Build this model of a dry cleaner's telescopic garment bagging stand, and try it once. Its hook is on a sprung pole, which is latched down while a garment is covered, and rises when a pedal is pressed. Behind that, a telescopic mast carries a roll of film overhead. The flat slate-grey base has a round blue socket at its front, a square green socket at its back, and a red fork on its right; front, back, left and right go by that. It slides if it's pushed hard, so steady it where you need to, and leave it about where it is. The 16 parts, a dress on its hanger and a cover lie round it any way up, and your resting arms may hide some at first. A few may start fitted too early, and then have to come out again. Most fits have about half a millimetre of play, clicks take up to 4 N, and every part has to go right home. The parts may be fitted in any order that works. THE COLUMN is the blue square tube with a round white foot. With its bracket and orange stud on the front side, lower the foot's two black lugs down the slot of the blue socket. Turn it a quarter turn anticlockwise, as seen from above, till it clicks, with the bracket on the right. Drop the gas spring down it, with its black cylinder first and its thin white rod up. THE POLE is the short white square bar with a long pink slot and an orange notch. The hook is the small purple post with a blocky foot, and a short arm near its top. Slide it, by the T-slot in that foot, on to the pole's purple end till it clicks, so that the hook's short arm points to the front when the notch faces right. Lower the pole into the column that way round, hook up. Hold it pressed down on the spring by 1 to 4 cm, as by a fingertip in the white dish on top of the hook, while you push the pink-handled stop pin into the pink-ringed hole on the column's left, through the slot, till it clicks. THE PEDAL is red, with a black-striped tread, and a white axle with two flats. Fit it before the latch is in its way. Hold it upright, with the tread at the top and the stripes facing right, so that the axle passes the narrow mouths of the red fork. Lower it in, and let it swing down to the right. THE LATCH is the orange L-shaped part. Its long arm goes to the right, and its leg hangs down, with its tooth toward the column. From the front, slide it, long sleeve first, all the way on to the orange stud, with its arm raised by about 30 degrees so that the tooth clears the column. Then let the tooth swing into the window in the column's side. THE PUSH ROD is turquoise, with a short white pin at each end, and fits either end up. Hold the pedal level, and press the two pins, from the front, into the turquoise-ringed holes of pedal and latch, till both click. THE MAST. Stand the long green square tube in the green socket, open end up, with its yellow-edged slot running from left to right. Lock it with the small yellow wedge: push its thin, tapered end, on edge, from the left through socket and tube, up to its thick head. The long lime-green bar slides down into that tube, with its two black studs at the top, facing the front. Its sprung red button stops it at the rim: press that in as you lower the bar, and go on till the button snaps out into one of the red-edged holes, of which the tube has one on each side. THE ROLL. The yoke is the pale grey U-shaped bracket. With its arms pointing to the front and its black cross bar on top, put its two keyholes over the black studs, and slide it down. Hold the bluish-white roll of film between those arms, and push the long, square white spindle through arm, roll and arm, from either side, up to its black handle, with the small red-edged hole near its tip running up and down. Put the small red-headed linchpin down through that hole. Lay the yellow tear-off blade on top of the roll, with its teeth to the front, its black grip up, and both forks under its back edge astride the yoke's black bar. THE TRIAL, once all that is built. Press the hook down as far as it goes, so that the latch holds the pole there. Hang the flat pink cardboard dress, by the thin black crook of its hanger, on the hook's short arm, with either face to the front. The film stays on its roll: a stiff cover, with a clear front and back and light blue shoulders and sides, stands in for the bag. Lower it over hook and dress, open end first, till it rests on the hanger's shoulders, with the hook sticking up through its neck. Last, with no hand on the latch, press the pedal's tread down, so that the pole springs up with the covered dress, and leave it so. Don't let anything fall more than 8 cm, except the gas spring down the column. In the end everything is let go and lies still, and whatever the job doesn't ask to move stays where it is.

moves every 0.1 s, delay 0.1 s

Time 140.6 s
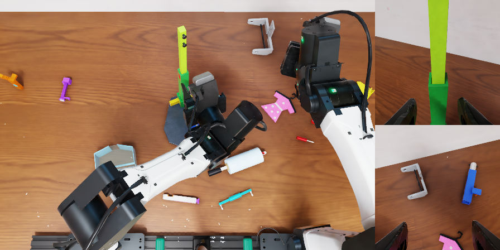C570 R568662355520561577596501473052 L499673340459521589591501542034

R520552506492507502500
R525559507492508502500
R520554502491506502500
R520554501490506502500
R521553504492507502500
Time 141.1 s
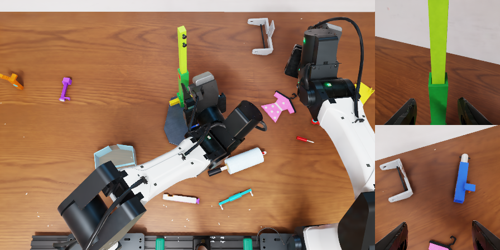C570 R575674360526563573594501466052 L499673340459521589591501542034

R524560506492508502500
R519555500491507502500
R518555499491507502500
R519554502492507502500
R524561504491508502500
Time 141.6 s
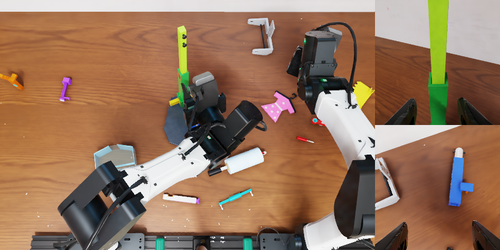C570 R581686365530564570592502460052 L499673340459521589591501542034

R520554499491507502500
R517547499493507502500
R514539501495506501500
R515541501495507501500
R515539501494507501500
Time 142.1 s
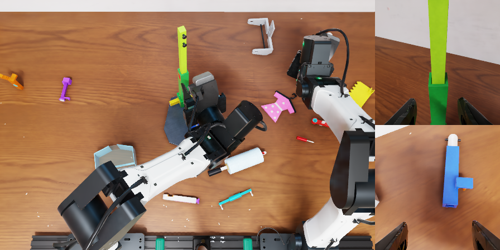C570 R586700369533568566589501455052 L499673340459521589591501542034

R514531501496506501500
R512524501497505501500
R512521500497505501500
R511521500497505501500
R510522500497504501500
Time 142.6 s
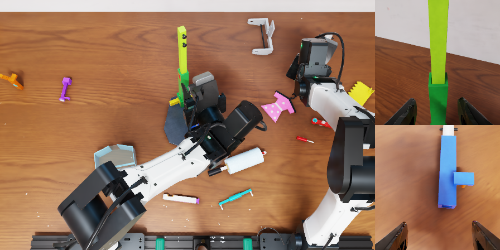C570 R588706371535569563588500452052 L499673340459521589591501542034

R510523499497504501500
R510523499496504500500
R509521498496504500500
R508518497497504501500
R508516496497504501500
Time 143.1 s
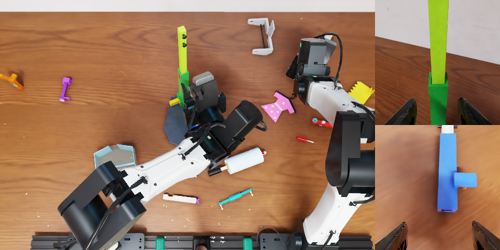C570 R589709372535570562587500451052 L499673340459521589591501542034

R508515496497504501500
R508515495497503501500
R508516495497503500500
R506514495497503500500
R503510496
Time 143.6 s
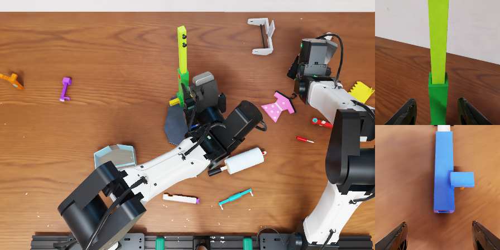C570 R591712372537570561586500449052 L499673340459521589591501542034

R501505497
R500502497
R500502498
R500502498
R500502498
R500502498
R500502498
R500502498
R500502498
R500502498
R500502498
R500502498
hold
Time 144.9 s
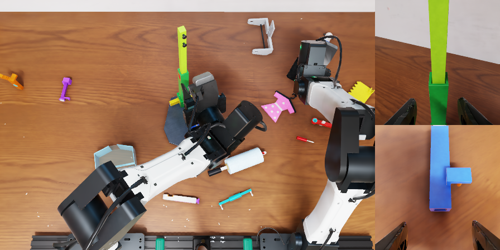C570 R591713372537571560585499448052 L499673340459521589591501542034

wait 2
R501502502
R502504504
R504511508
R506516512
R507515516
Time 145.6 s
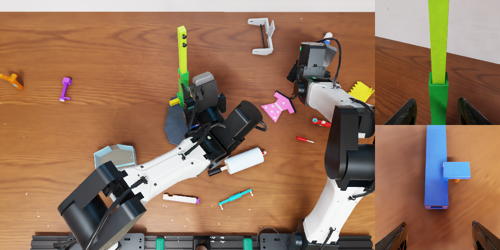C570 R592716371538572558585498447052 L499673340459521589591501542034

R506509519
R503499520504498499500
R502495520504497499500
R502495520504497499500
R503496520504498500500
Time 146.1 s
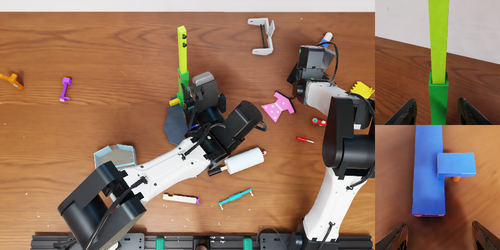C570 R595723373539573557584497446052 L499673340459521589591501542034

R501496516503498500500
R500495516503497500500
R500495517504497500500
R501496518504497500500
R501496516503497500500
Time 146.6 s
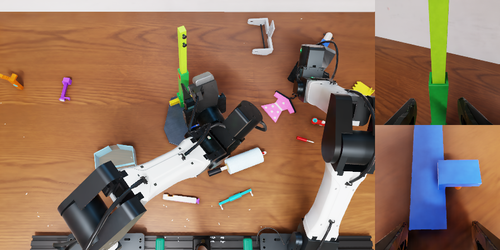C570 R596725375539573557584497446052 L499673340459521589591501542034

R500495515503497500500
R498495513503497500500
R498495512502497500500
R498495512502497500500
R497495512502497500500
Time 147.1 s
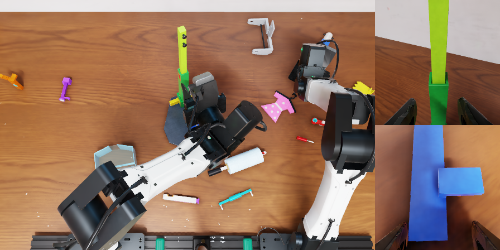C570 R597725377539572557584497446052 L499673340459521589591501542034

R497495511502497500500
R498495508
R498496506
R499497504
R499498502
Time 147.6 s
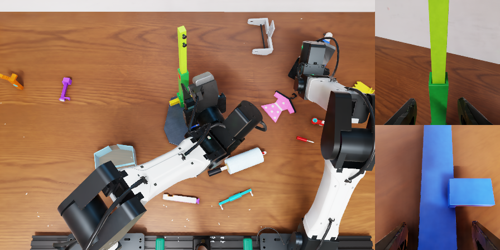C570 R596724379538571559585498448052 L499673340459521589591501542034

hold
R500500500501501500460
R500500500501501500460
R500500500500501500469
R500500499500500500475
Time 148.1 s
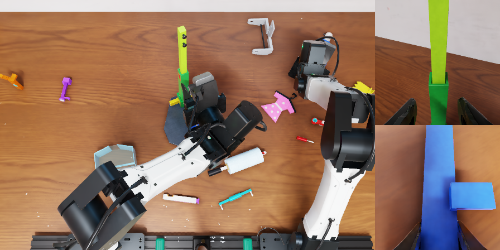C570 R596724379538571560585499448026 L499673340459521589591501542034

R500500499500500500475
R500501499500500500475
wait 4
R500497500 L496499499499499498500
R500493500 L492497498498498495500
R499483497500499500490 L487492494497496487500
R498473493501498500490 L485486493497494478500
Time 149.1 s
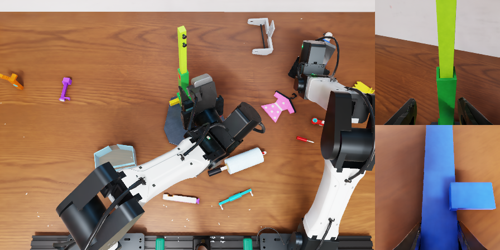C570 R596724380538571560585499448026 L497675337457525587590507543034

R492467482501495500490 L488479494500493471514
R486461473503491499490 L489476497502491467514
R485459474505490498490 L491481499501492471507
R482461474506488498490 L492485499500492473500
R479466471506487498490 L492487498499493475500
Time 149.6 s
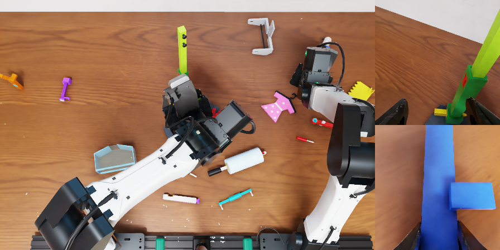C570 R594717369533571562589498454026 L489671331458542580586490550048

R477470466505486498490 L491485497499493476500
R481475476504488498490 L495486500500494480500
R478474477505487498490 L495486500500494481500
R474474475506485498490 L493487499498494481500
R470473468505483498490 L490486497498494480500
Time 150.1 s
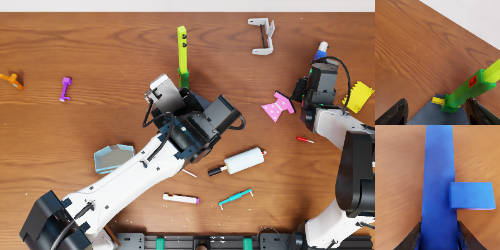C570 R588711355526568568594498466026 L484669328462554575579477557048

R475476478505486498490 L494485500500495482500
R474476479506485498490 L495486499499495482500
R471478475506484498490 L493487497497495483500
R467477469506482498490 L491486496496494481500
R473478479506485498490 L495485499499495483500
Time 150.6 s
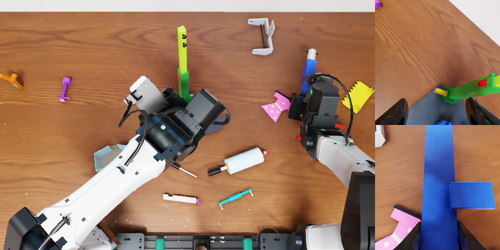C570 R581705345516565574598498480026 L479666325467563570571468563048

R472479479506484498490 L495486499499495483500
R469482474505483498490 L493487496497495483500
R464481469506481497490 L490485495496494481500
R472485479505485498490 L496485499498496484500
R471486480505485498490 L496486498498496483500
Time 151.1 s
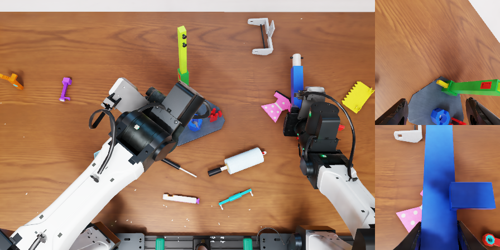C570 R572698335504560580600496498026 L474663321474572564560460569048

R468488476505483498490 L494488496496496482500
R464486472506482497490 L490486495496495481500
R461483474507480497490 L493488499497495482500
R460484475507480497490 L496494502497496483500
R463487477506482497490 L498498504497497486500
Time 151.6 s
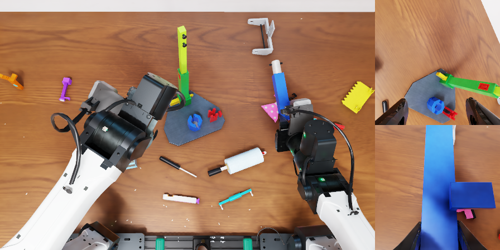C570 R561693325490554584598492517026 L469661318484579558548454575048

R462488478507481497490 L500501507498498490500
R460489479508480497490 L501503509500499493500
R464491481507482497490 L502504510501500495500
R462492483507482497490 L501505507500500497500
R459491484508482497490 L500504504
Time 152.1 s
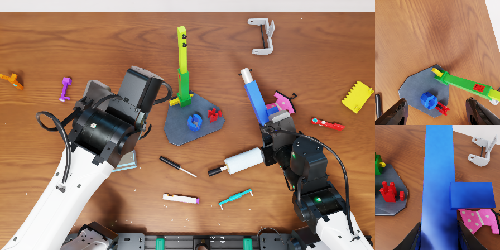C570 R546689318472547584591486539026 L468662320490581557541451577048

R465492487508484497490 L500502504
R465491489509484497490 L500502504
R462491491510484497490 L500502504
R465494492508485497490 L500502504
R465498494507485496490 L500502503
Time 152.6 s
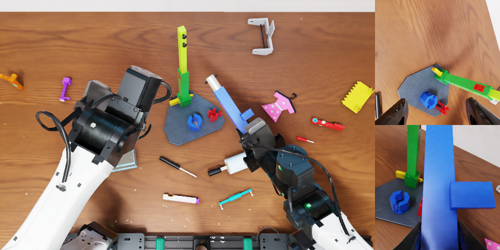C570 R530684314453537580580479556026 L468662320491582557541451577048

R462498496508484496490 L500502502
R464496496509485497490 L500502502
R462495497509484497490 L500502501
R458492500511483497490 L501502501
R458492500510483498490 L501502501
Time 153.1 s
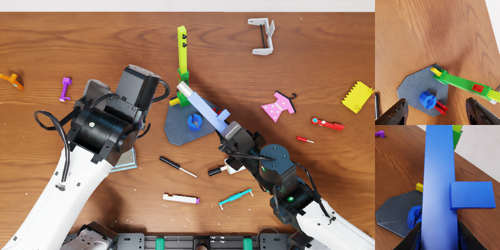C570 R517685315442532575568470566026 L468662321492582557541450577048

R455487504511483499490 L500502501
R453483507513482500490
R453484507512482500490
R457487506511483499490
R461487506510485500490
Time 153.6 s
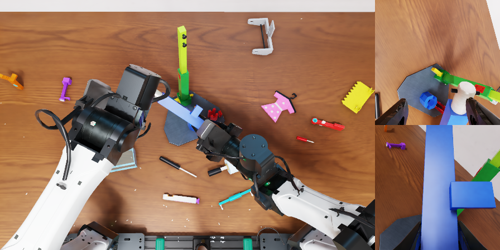C570 R502685319429525566554460574026 L468663321491582557541451577048

R466486506510487501490
R470487504508489501490
R474488502507490501490
R478487500506491502490
R482486500506492502490
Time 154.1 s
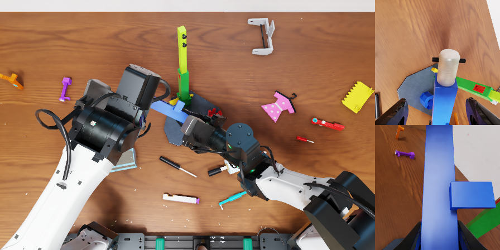C570 R492686323422521559545453576026 L468663321491582557541451577048

R483486501505493502490
R484487502505494502490
R485487503505495502490
R486487504505495502490
R488487502504495502490
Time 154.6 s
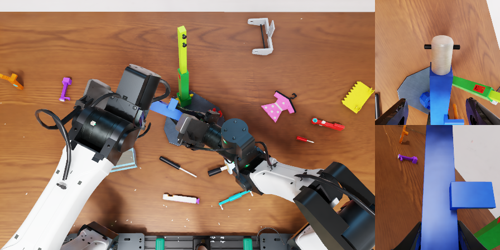C570 R489686324420520557542451576026 L468663321491582557541451577048

R490486500504496502490
R491487498503496503490
R492487499503497503490
R492488499503497502490
R493487499503497502490
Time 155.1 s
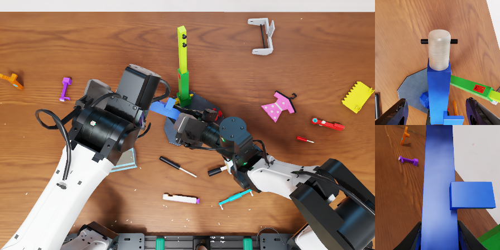C570 R488685324419519556541450576026 L468663321491582557541451577048

R495489499502498502490
R497493498
R498495498
R498495499
R499496499
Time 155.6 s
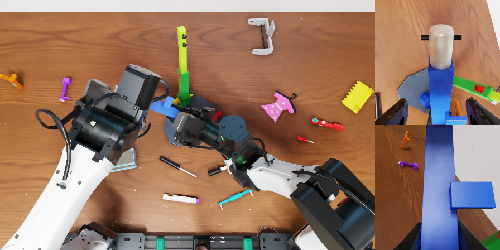C570 R486684325418517555540449576026 L468663321491582557541451577048

R499496499
R499497499
R500497499
R500497500
R501497500
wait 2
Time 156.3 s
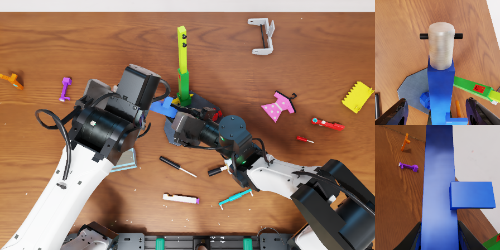C570 R486682324418516554540449576026 L468663321491582557541451577048

hold
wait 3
L500503502
L500505505
L501511508
L501517509
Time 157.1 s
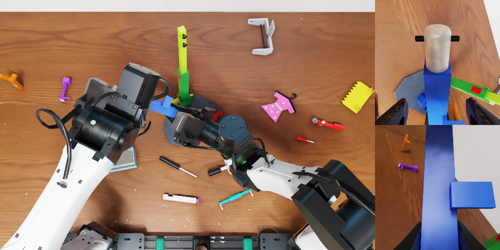C570 R486682324418516554540449576026 L468663323492581558540450576048

L500518508
L499517506
L500511503
L500510502
L500510503
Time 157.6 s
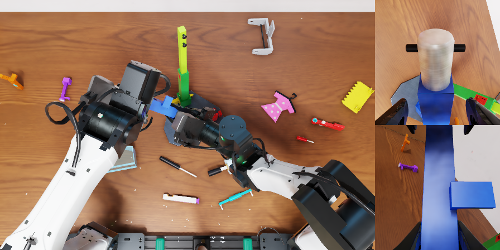C570 R486682324418516554540449576026 L468668326491581558540450577048

L500511503
L500511502
L500511502
L500509502
L501509501
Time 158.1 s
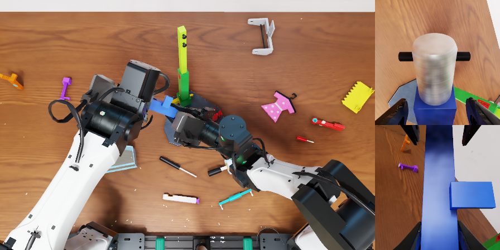C570 R486682324418516554540449576026 L467670328491581558540450577048

L501507500
L500506499
L500505499
L501504499
L501504499
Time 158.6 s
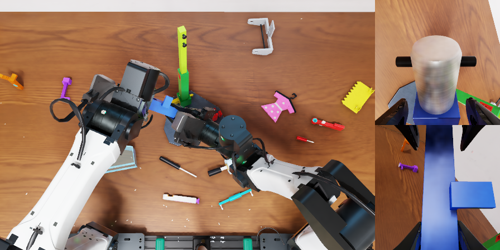C570 R486682324418516554540449576026 L467672329491581558541450577048

L501504498
L501503499
hold
hold
L500500500500500499460
L500500499500500500460
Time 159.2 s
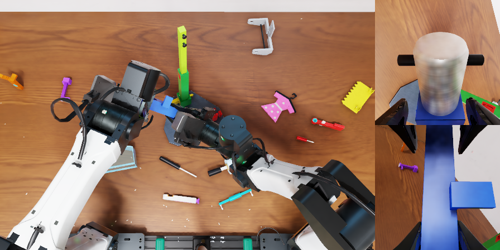C570 R486682324418516554540449576026 L467673329491582557541451577037

L500500500500500500475
L500500500500500500475
L500500499500500500475
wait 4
R500501500500500500514
R500501500500500500512
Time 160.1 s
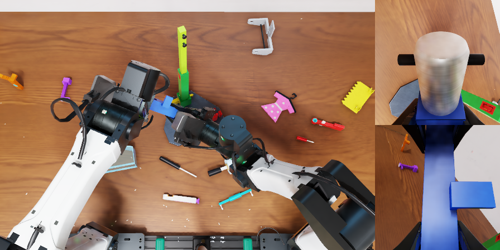C570 R486682324418516554540449576027 L467673329492582557541451577026

R500501500500500500510
L500496501
L500496501
L500496501
R500502500 L500496501
R500502500 L500496501
R500502500 L500496501
R500502500 L500496501
R500502500 L500496501
R500502500 L500496501
R500502500 L500496501
L500496501
R500502500 L500496501
R500502500 L500496501
L500496501
R500502500 L500497501
L500497501
hold
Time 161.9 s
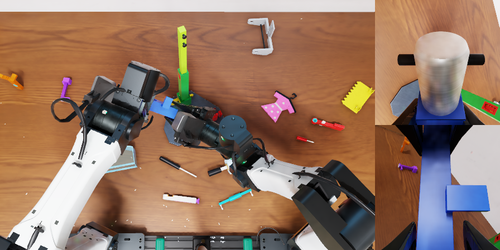C570 R486682324418516554540449576038 L467673328491582556541451577026

hold
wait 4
R505500498
R510498495
R519496487
R527491480
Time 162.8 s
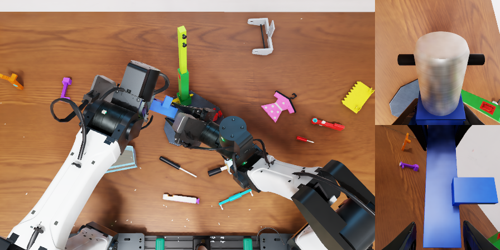C570 R487683323418517554540450577038 L467673329492582557541451577026

R532484475505497498500
R532484472507494495500
R528482468512490490511
R523480466516487488511
R518480466520484486506 L496500498498501499490
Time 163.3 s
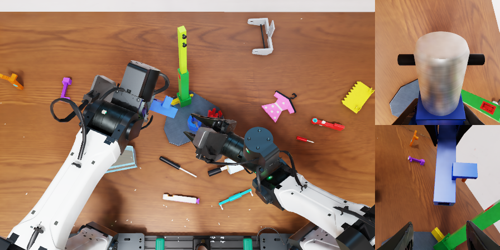C570 R499679313416521551533445577045 L467673328492582557541451577026

R516482468521483485500 L492499497497502497490
R514485469522482484500 L486498493493506493490
R511483471523482485500 L484498489491510489490
R508479474525481486500 L487499486488514485490
R505475478526481487500 L494501484487517482490
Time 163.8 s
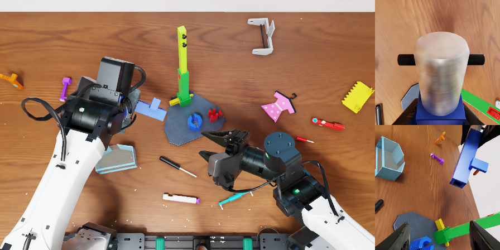C570 R507677300413532538505429570048 L459672326498587550538455581026

R502475480526481487500 L502504484487519480490
R501477481526480487500 L508507485487520479490
R499479484526481487500 L514511486486521479490
R498480485527480487500 L517515487485520478490
R496483487526481487500 L521517487486519478490
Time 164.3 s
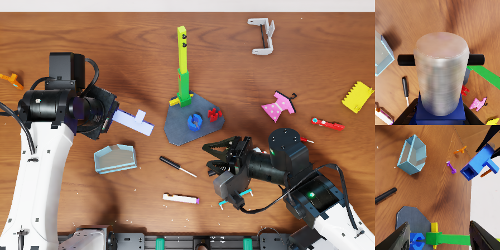C570 R509674293413542526476418552048 L454673318524592530542462582026

R494485487526480487500 L523517488487518478490
R491488490525481487500 L528519487487518477490
R490492494524482487500 L532521487486517477490
R485498499522485488500 L536524486486517477490
R482503502519488490500 L538525485485515478490
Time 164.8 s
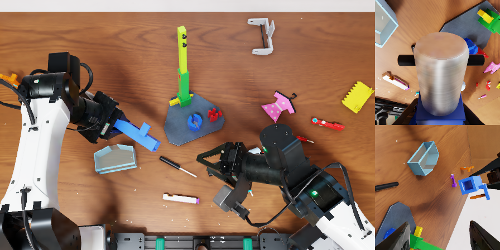C570 R506672288416551518453415523048 L461680313549587506550466580026

R486502503514492493500 L531521486488511483490
R490498504510496496500 L531521484488509485490
R492493505508497499500 L528520484488507487490
R492493504506498500500 L528522484487506487490
R493494503505498501500 L525521484487505489490
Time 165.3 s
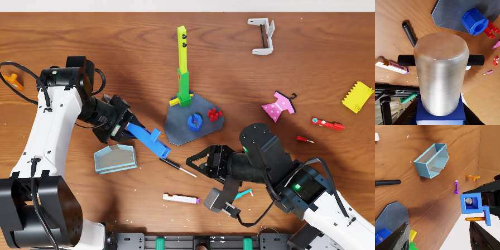C570 R501677288420557516444418510048 L470685311562578492555465576026

R493493502504498501500 L522519486489504490490
R495493501504498501500 L518516488490503492490
R496493500503499500500 L516515488491502493490
R497492500503499501500 L515515488491502493490
R498492500503499501500 L516516488491502493490
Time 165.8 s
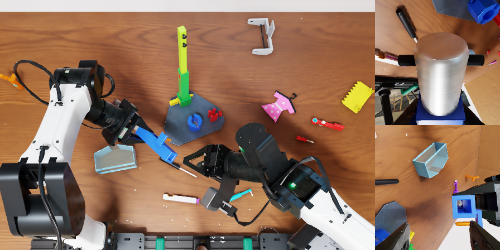C570 R500677289420557516443418509048 L474688309566574485556466575026

R498492500503499501500 L516517488490503493490
R498492500503499501500 L516516488490503493490
R498492500503499501500 L513514489491502494490
R499493500 L511512490492501495490
R499495500 L509511490493500496490
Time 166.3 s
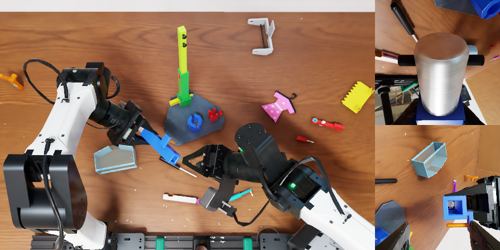C570 R500676289419557517444418507048 L477689308568571481557466575026

R500496500 L509511490493500496490
R500497500 L509511489492500496490
L509511489492500496490
L507509492494500497490
L504505496496500498490
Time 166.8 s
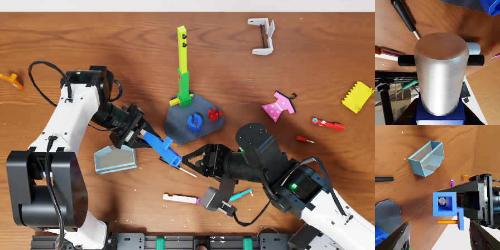C570 R499675289419556518444417506048 L478692306569568477557468576026

L502501498
hold
hold
hold
hold
